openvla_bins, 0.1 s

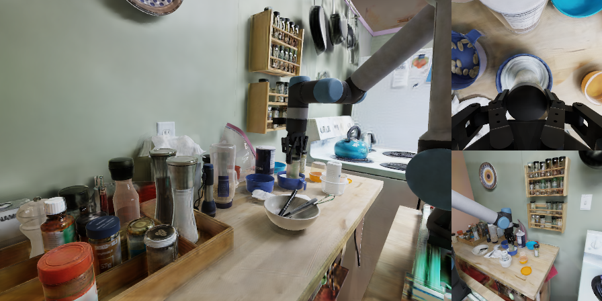R 263 32 844, -2 98 19, 80 -10 59, 46. Camera 304, 1 -98 -19

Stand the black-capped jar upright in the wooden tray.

128 123 127 129 127 127 19
